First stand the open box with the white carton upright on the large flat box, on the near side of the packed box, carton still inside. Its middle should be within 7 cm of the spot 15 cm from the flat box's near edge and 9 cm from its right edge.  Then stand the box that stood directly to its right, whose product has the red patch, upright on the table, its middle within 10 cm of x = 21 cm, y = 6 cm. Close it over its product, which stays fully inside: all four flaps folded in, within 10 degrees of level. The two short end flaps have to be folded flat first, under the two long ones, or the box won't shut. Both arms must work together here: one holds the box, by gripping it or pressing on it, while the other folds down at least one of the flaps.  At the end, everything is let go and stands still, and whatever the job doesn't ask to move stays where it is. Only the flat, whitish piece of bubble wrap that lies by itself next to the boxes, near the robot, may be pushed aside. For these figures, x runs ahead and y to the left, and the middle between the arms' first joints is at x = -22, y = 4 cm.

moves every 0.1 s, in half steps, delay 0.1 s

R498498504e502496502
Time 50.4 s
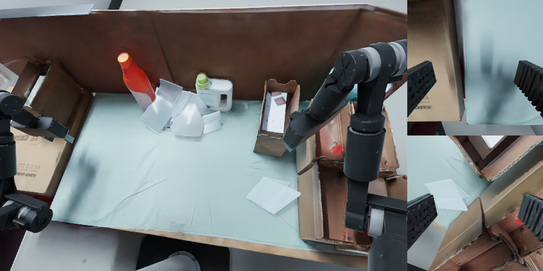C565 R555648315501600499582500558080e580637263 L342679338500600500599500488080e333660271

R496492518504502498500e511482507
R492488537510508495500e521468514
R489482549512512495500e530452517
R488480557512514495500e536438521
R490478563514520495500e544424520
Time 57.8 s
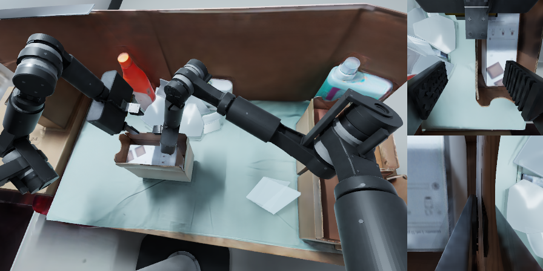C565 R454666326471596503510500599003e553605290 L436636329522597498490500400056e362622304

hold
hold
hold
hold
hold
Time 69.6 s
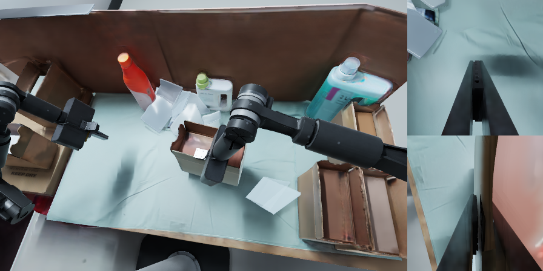C565 R485659302472596508527500596003e590593278 L400663329542591497491500400000e323651283

R373512512500478500498 L591496463
R381514514500478502498 L564496474
R410524509498486502498 L533498487
R436532504498494500498 L510500495
R464532501
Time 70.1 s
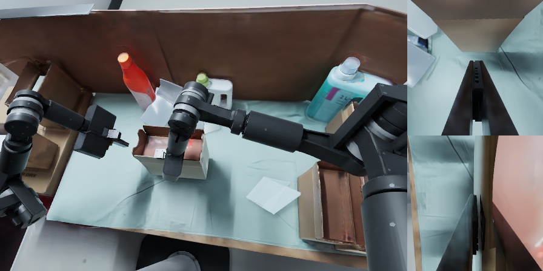C565 R458664305471596503511500599003e565598289 L417662322543590496490501400000e336652283

R478528498
R492522497
R498516498
R500508500
hold
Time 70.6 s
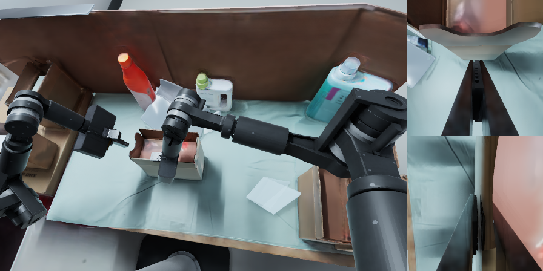C565 R454669305470595503510501599003e560602289 L417662322543590496490501400000e336652283

hold
hold
L518506498
L534512499
L552518495
L564520492
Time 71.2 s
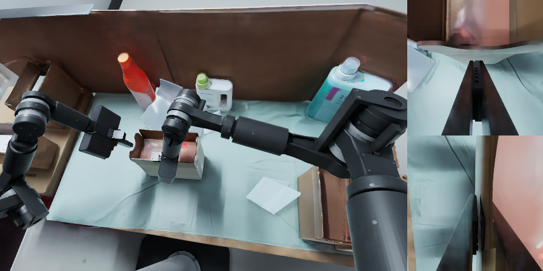C565 R454670305470595503510501599003e560602289 L422664322543590497490501400000e339652283

L563516490
L557510490
L544508494
L532506495e507492509
L518508498e493492511
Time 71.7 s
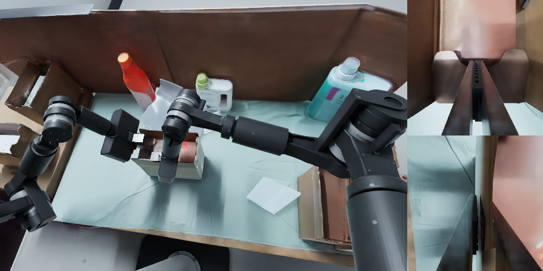C565 R454670305470595503510501599003e560602289 L435668320543590496490500400000e347652283

L506508501
R500500500500500500514 L502506500
R498500500500500500512
R500500500500500500505
hold
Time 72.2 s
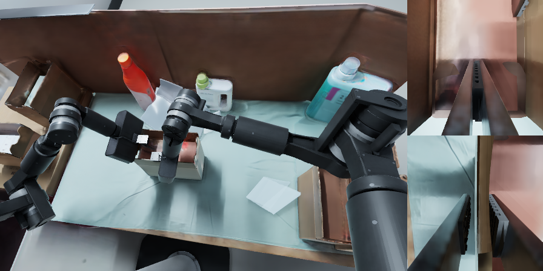C565 R454670305470596503510500599015e560602289 L437669320543590496490500401000e347651284

hold
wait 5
R502478500
R508458499
R516428500 Le487494509
R522406500 Le485492512
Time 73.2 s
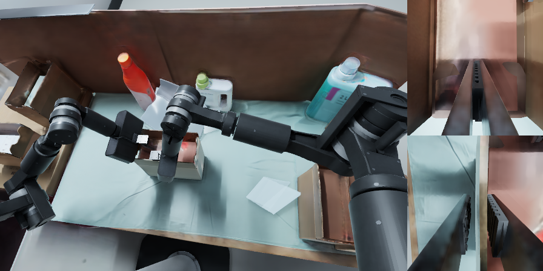C565 R455664305471596502510501599015e562599289 L438669320543590496490500400000e347651284

R561432510 L496500502
R602466518
R623490522
R629500526
R595536523 L502476504
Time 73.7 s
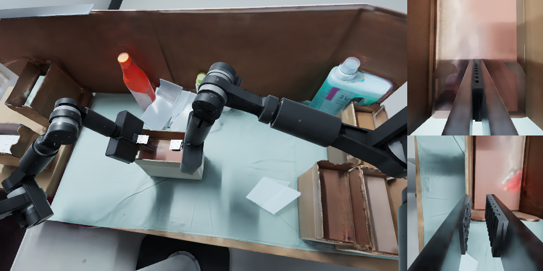C565 R476652308470596502509500600015e578592285 L438669320543590496490500401000e346650285

R560566520 L505452508
R503568512 L510422523
R463556510 L515402535e520432560
R436534506 L523430572e516424563
R432522507 L526466606
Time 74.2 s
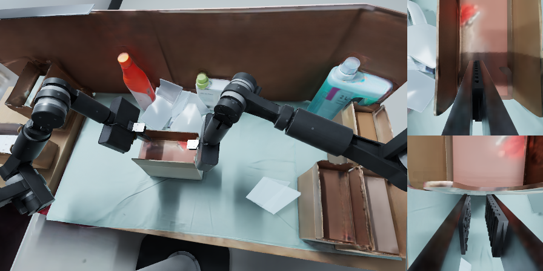C565 R481665312471596503510500599015e583597281 L439654326543590495490500401000e349641293

R444514505 L521504592
R458512502 L519526567
R476512500 L508552523e486500503
R488512499 L503566492e475522490
R496480500 L492550457
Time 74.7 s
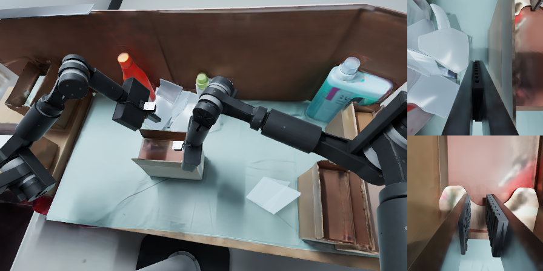C565 R470669313470595503510500600015e573600285 L444659342543590496490501400000e352633299

R496448500 L491530427
R492418497 L493520428
R487402491 L494520440
R476432456 L496518462
R468470421 L498516476
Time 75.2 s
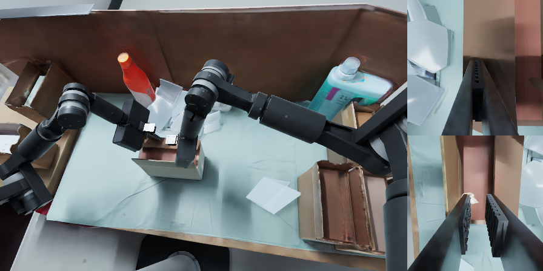C565 R468653311471596503511501599015e572593287 L443666328543590496490501400000e347642293

R472508418 L499514488
R477528434 L499514494
R487552469 L500508498
R496566500
R503554536
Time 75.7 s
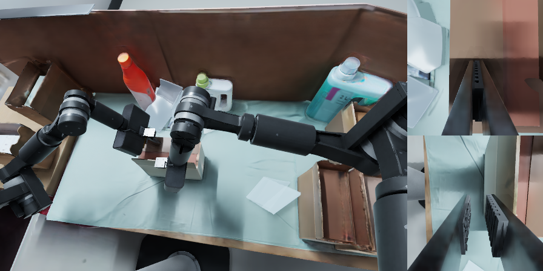C565 R462659297470595503510500599015e569595288 L443668326543590497490501400000e346644291

R508534562
R506522566
R505518556
R504516538
R502514522
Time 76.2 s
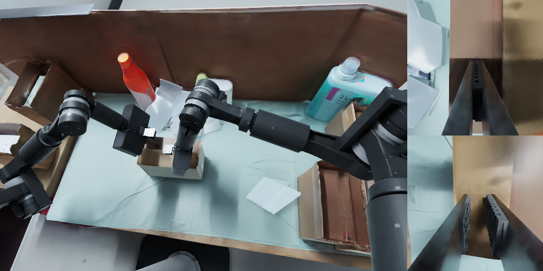C565 R464667311471596503510500599015e568599287 L443668326543590497490501400000e346644291

R501514510 Le503506494
R500512504 Le503506494
R500506500
hold
hold
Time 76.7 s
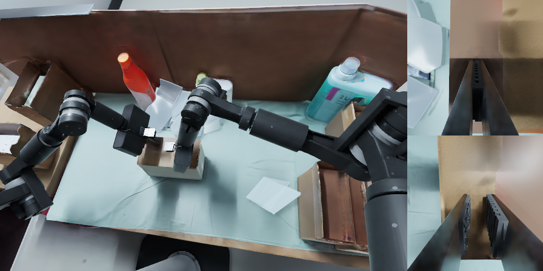C565 R464668313470595503510500599015e568600287 L443668326543590497490501400000e347645291

hold
R502486502 L496482496
R506470501 L494462497
R530456501500500500540 L481440492500500498540
R551448505502500500540 L471424487500500498540
R583460508502500500540 L473434491502500500540
R605476506500500500529 L481452494502500500540
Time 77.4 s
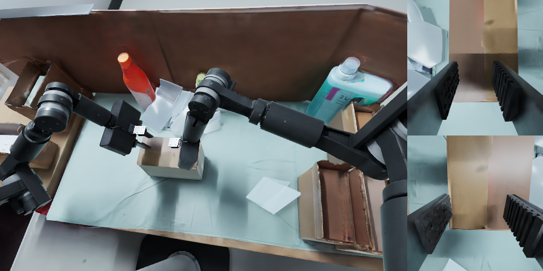C565 R471660313470595503510500600059e575596285 L438657322543590495490500401041e346642293

R607484506500502500514 L489474495500500500531
R595486505 L498492500500500498512
R571490503
R553494503
R526496501 Le493494507
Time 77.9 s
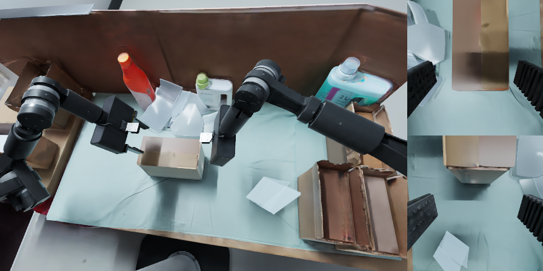C565 R493657313470595503510500600080e592592277 L436652322543590496490500400079e345640295

R510498501 Le493494507
hold
hold
hold
hold
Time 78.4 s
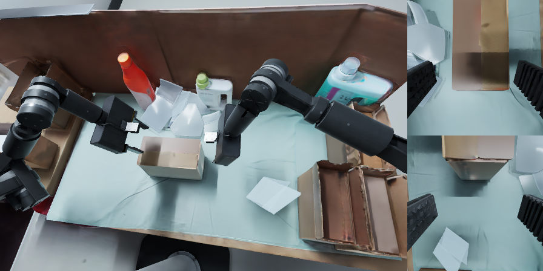C565 R496656314470595503510500599080e594591275 L436652322543590496490500400079e344640295

hold
hold
hold
hold
hold
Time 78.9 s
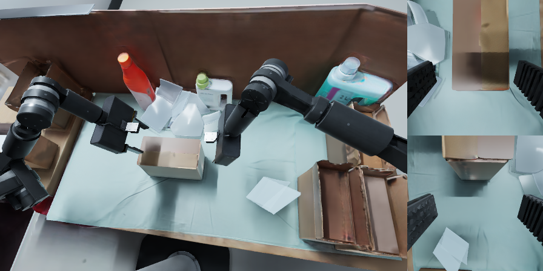C565 R496656314470595503510500599080e594591275 L436652322543590496490500400079e344640295

hold
hold
hold
hold
hold
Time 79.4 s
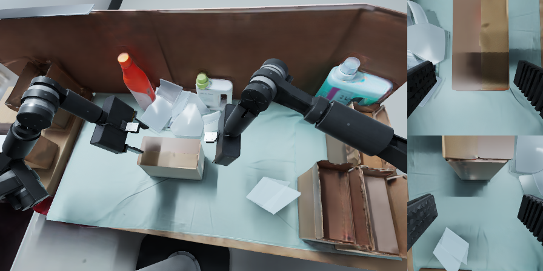C565 R496656314470595503510500599080e594591275 L436652322543590496490500400079e344640295

done
